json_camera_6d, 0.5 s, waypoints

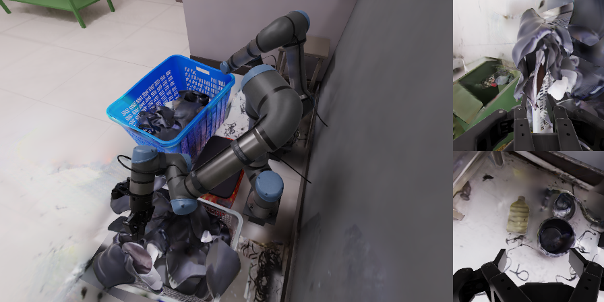R 286 -409 1399, 42 57 70, 6 76 -65, 87. L -314 297 707, -18 96 23, 28 -17 95, 29. Camera 1158, 0 -59 -81
{"right": {"position": [0.286, -0.409, 1.399], "rotation": [0.905, -0.319, -0.282, 0.064, 0.756, -0.651], "gripper": 0.087}, "left": {"position": [-0.314, 0.297, 0.707], "rotation": [-0.945, -0.229, 0.234, 0.276, -0.175, 0.945], "gripper": 0.029}}

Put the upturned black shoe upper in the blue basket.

{"right": {"position": [0.316, -0.399, 1.429], "rotation": [0.951, -0.227, -0.210, 0.040, 0.764, -0.643], "gripper": 0.088}, "left": {"position": [-0.319, 0.321, 0.714], "rotation": [-0.945, -0.229, 0.233, 0.276, -0.173, 0.946], "gripper": 0.030}}
